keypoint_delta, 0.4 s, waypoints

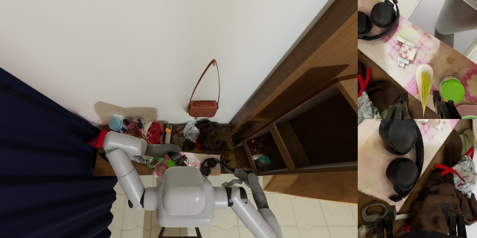R 300 1210 104, -55 71 45, -54 -71 46, 72. L 10 1115 115, 24 97 -10, -76 12 -63, 38. Camera 1323, -2 93 37, 100 2 0

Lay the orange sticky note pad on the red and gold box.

R500500500503503498498497502 L500454544493503496513496515
